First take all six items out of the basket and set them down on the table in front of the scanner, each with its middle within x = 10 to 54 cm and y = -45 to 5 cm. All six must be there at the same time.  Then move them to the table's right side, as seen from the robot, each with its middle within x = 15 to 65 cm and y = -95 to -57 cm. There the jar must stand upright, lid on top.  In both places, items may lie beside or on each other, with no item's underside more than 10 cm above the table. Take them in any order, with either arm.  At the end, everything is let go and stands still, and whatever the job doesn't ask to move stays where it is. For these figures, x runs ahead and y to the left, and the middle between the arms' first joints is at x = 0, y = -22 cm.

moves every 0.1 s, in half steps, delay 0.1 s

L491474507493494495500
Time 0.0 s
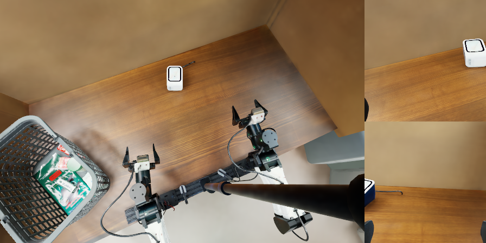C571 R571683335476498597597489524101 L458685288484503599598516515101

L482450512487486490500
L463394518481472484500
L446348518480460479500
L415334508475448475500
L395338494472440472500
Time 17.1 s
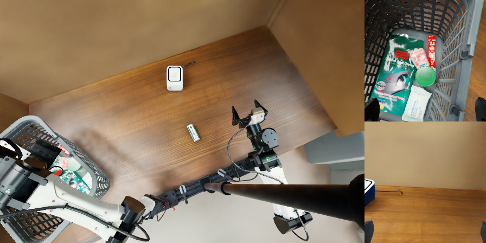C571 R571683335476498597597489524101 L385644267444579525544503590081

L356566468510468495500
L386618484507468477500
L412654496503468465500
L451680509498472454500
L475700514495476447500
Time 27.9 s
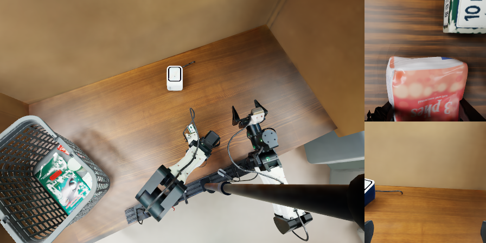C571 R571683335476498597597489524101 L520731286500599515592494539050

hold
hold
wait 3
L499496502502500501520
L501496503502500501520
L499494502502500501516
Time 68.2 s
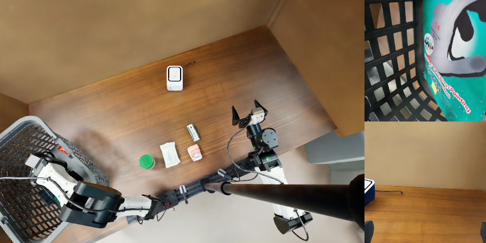C571 R571683335476498597597489524101 L376703236470579447552560561098

L491464479501504503495
L498482489503506499470
L501496496503506497472
L507510505503506497463
L510524508505504498475
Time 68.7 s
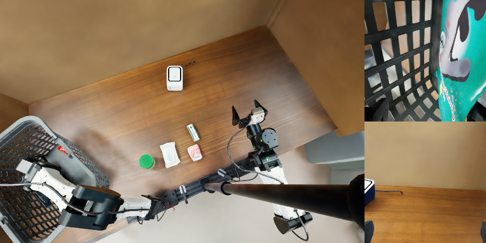C571 R571683335476498597597489524101 L373700233469579446551561561059

L515534506504504495474
L521544502501504492484
L523538502502504490467
L523530502500504489474
L523524500500504489484
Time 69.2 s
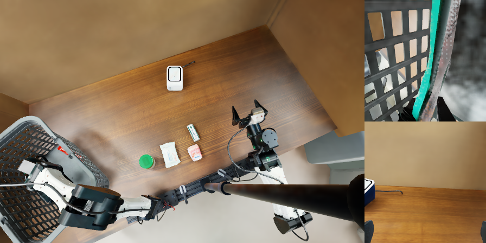C571 R571683335476498597597489524101 L372703233467579448549562562015

L522524500499502491487
L522522500499502491488
L522522500499502491488
L520522499499502491489
L520522499499502491490
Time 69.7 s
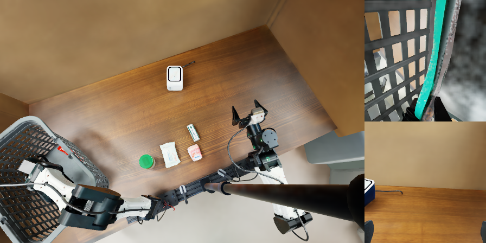C571 R571683335476498597597489524101 L372703234467579448550561562012

L520522499499502491490
L522520500499502491490
L520520499499502491490
L520520499499502491490
L520520499499502491490
L520520499499502491490
L520520499499502491490
L524496511499504491490
L528470522501504492490
L530420539501508498490
L523376552501510509490
L511340560503516527490
L505320553502516539490
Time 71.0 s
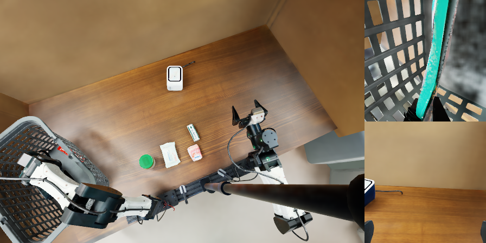C571 R571683335476498597597489524101 L377694238470580447556559558010

L506312539500520545491
L510314530495522547491
L513318527488524547491
L518318524483526545491
L533326536477532543491
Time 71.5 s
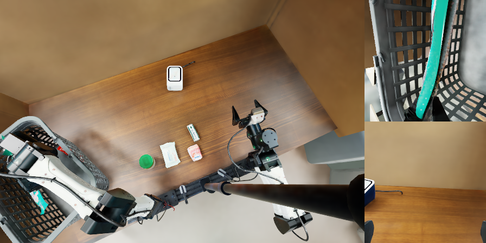C571 R571683335476498597597489524101 L377659247442566452544575550010

L551334545474538539491
L579368567475552531491
L600396579479560526491
L621440587480564514491
L625478593479566505491
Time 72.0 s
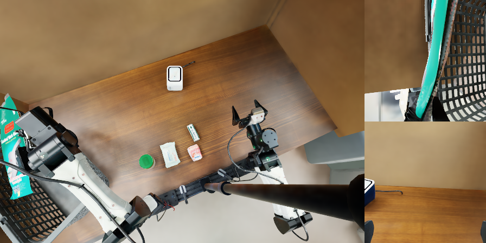C571 R571683335476498597597489524101 L389633262415544471536589529010

L620502600480566501491
L620510600481566499491
L623508599486564499491
L623506597487564499491
L623518593487564499491
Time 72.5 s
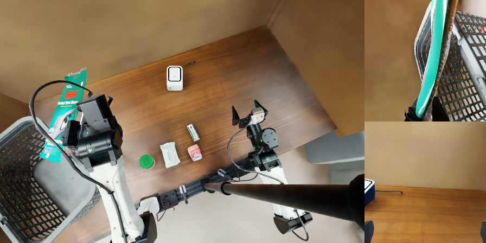C571 R571683335476498597597489524101 L415631286410542510542591502009

L624530589488562498491
L626548583486560497491
L627562581487560495491
L624582572486556492491
L622594560486552492491
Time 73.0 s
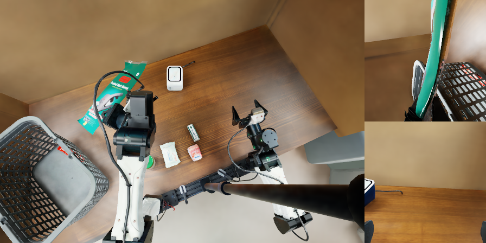C571 R571683335476498597597489524101 L440639306420543542539590480009

L616608549486546492491
L613616541488542493491
L607624533488538491491
L606628530487536490492
L604634530484534492492
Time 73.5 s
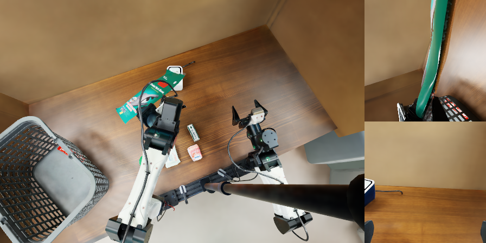C571 R571683335476498597597489524101 L462660318436548560535588467009

L607640533483534493492
L606648530483534493492
L603648527483534493492
L586652516482530495492
L572660508482526497492
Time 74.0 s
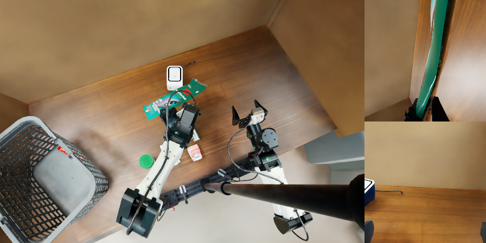C571 R571683335476498597597489524101 L481686327451553569532585458009

L546650497483518500492
L530638488485514501492
L519602484489510500492
L515578482489510500492
L515548484491510501492
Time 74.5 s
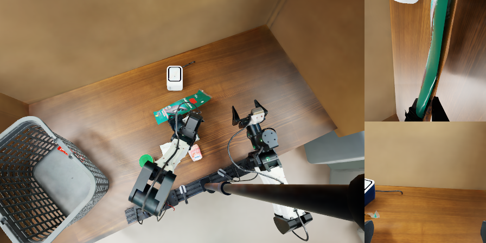C571 R571683335476498597597489524101 L487711329456556570530583453009

L514530486491508501492
L514522486491508501492
L515520489494508500492
L515520489494508500492
L513520488494508500492
L513516490494506500492
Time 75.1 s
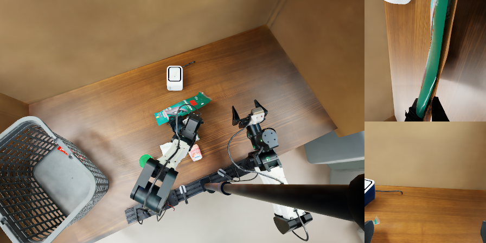C571 R571683335476498597597489524101 L487713329456556570530583452009

L509510493496504500492
L505504498
hold
hold
hold
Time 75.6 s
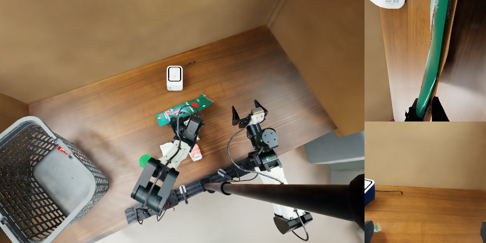C571 R571683335476498597597489524101 L489715328458558570529581450009

hold
hold
hold
L498500499500500500522
L498500499500500500522
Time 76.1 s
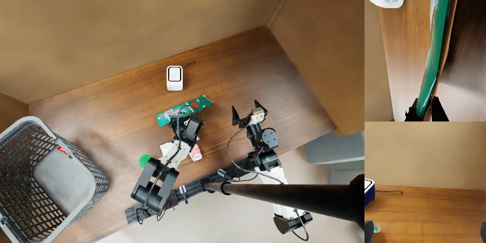C571 R571683335476498597597489524101 L489715328458558570528581449012

L498500499500500500515
hold
hold
hold
L500498500500500500530
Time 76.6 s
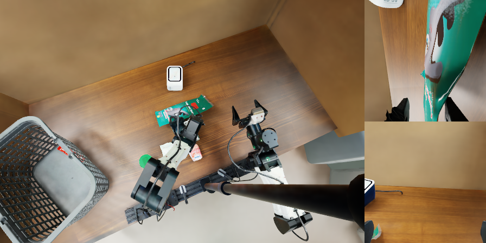C571 R571683335476498597597489524101 L489715327458558570528581449030

L500498500500500500530
L500498500500500500514
hold
hold
hold
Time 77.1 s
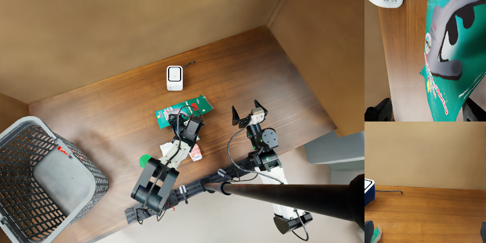C571 R571683335476498597597489524101 L489716327458558570528581449060

L501518496493500495510
L505536493487500490510
L511552489482500486514
L518560488479498481510
L526540476477496476505
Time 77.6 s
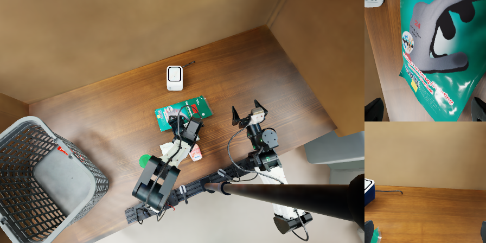C571 R571683335476498597597489524101 L489722324460565564528575441077

L536520467476496474500
L537470488490496475500
L532432506502496477500
L507384509511492478500
L482348512519486479500
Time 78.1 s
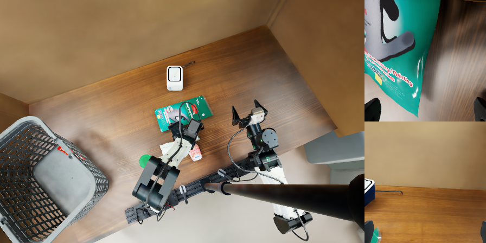C571 R571683335476498597597489524101 L490724315463579549534560428079

L445346502522476476496
L411362491520468476500
L393380478516466476494
L392386475516466476500
L394386476518468475495
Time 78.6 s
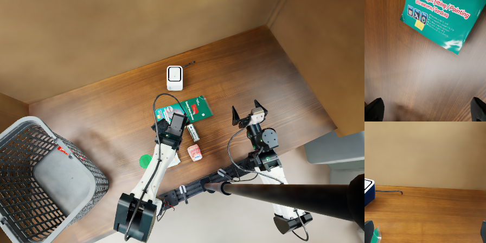C571 R571683335476498597597489524101 L473700309462581545551559438073

L394386476518470477500
L394386474515472478495
L394386474514474480500
L394388474516476481495
L393388471516478481500
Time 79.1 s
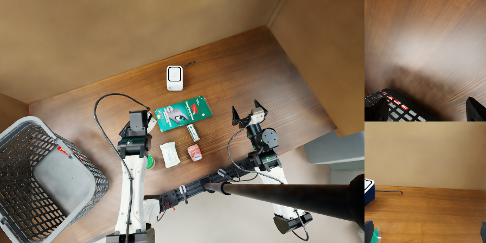C571 R571683335476498597597489524101 L447681300460584537573553457065

L394388470515478482495
L392390473515478482500
L387406476515476484500
L381414475518474486500
L376424471523470492500
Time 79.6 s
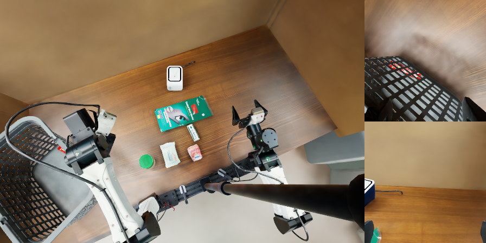C571 R571683335476498597597489524101 L420661289461587531587546481059

L373430468526466495500
L369442462529460498495
L363450460532454500495
L360466458535446503500
L354474461541440505500
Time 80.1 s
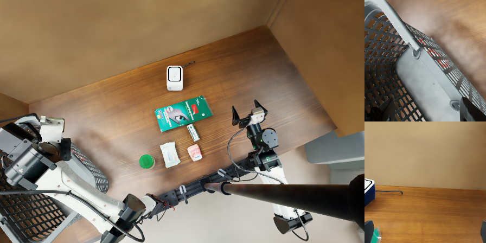C571 R571683335476498597597489524101 L391650279453583530588545515055

L365514467540436496500
L372546472541434488500
L407594490537442471500
L437630501531450458500
L471656519526462450500
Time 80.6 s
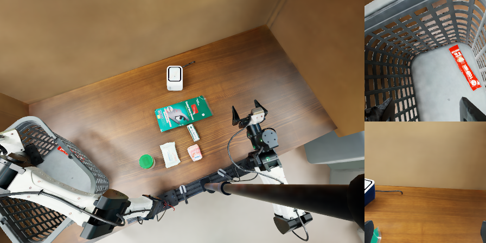C571 R571683335476498597597489524101 L365659272445580525575534557055

L487662529522470449500
L497658531522476449500
L498654532521478450500
L498636527519480456500
L501620526518482460500
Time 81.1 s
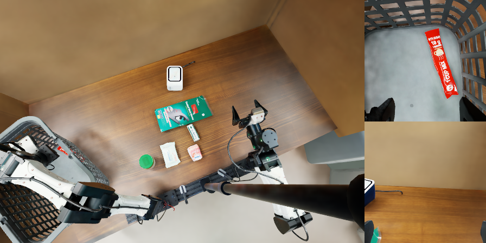C571 R571683335476498597597489524101 L363692276470592525570504571055

L500588522514486469500
L498562516513488477500
L496534511511492487500
L493514506508494495500
L493504506508496497500
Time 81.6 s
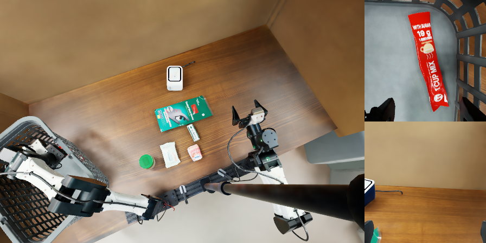C571 R571683335476498597597489524101 L363707279484595528565489575055

L494506504505496498500
L495504502505496498500
L495506502505496498500
L495506502
L496506500
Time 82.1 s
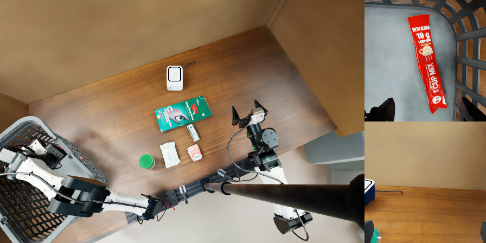C571 R571683335476498597597489524101 L363707279484594530564487576055

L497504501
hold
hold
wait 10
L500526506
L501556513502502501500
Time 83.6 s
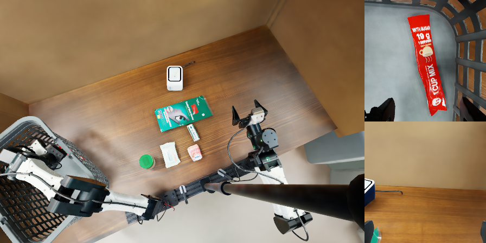C571 R571683335476498597597489524101 L362708280483594531563486576055

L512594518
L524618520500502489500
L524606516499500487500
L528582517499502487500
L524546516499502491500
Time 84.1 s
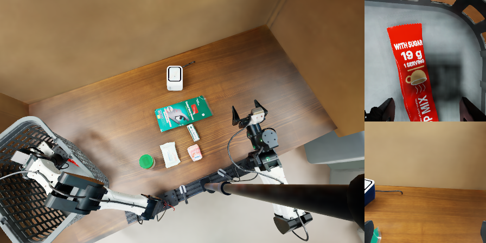C571 R571683335476498597597489524101 L359723281481593532563486577055

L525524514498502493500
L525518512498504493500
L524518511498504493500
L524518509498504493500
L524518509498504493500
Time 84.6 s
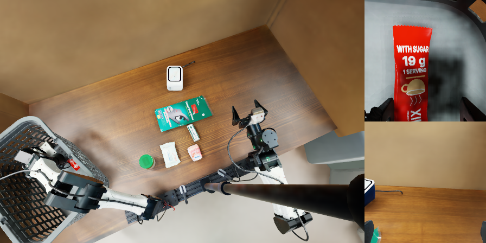C571 R571683335476498597597489524101 L359725282481593532563486577055

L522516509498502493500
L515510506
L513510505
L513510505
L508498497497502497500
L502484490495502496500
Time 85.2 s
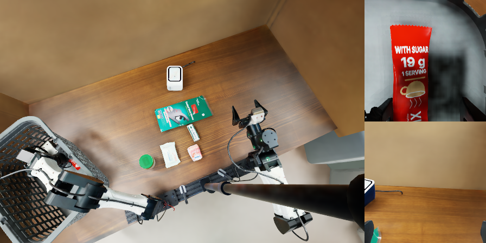C571 R571683335476498597597489524101 L361726283482593532563486576055

L507486481486504497500
L504488474480506501500
L500494468476506508500
L500500461473506509500
L497508464477504508500
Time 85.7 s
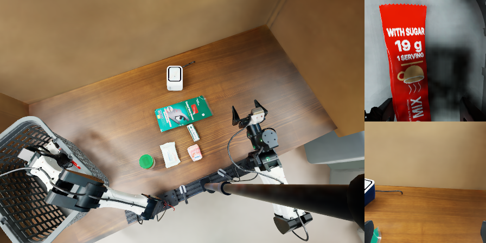C571 R571683335476498597597489524101 L364726281488596526564488575055

L497518464481502505500
L499518463484500502500
L500516466487500501500
L500516468487500501500
L502516468487498501500
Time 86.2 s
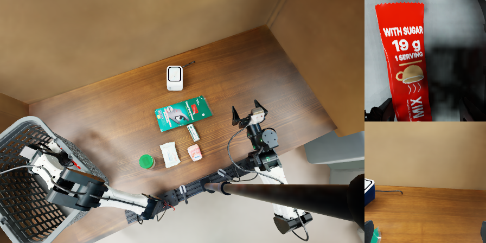C571 R571683335476498597597489524101 L365727281486596523567492574055

L502516468487498499500
L502516468487498499500
L502516468487498499500
L502516468487498499500
L500514468484498502494
L500514468483498504494
L502514468483498504493
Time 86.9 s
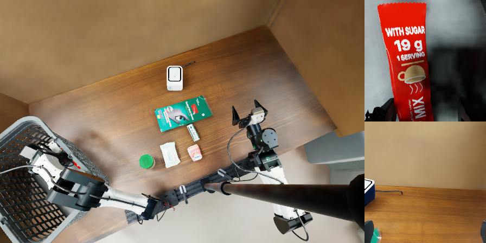C571 R571683335476498597597489524101 L364727281485596522567493574050

L502516467484498502495
L503516469487498501460
L505516470487498499460
L511514476491498495474
L511514476491498495474
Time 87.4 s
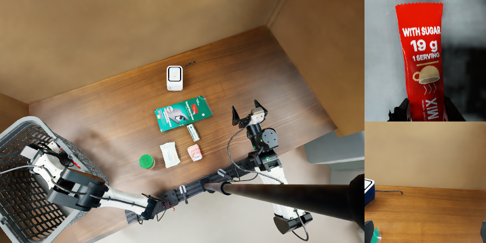C571 R571683335476498597597489524101 L363727279482597518566499575027

L509514478493498497474
L509514478493498497490
L511514476491498495490
L511514476491498495490
L509514478493498495490
L509514478493498497490
L509514478493498497490
L511514476491498495490
L511514476491498495490
L509514478493498495490
L511484472493498497490
L512456468493498497490
L511404459493500497490
L498354461496500505490
L473304470503504527490
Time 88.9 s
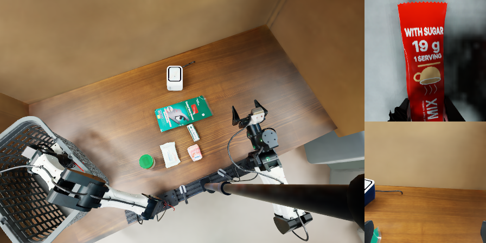C571 R571683335476498597597489524101 L371725276494599513566495575026

L458272475507506543490
L464264477507512554490
L472272478505516560490
L482282480503522563490
L491284484500526566490
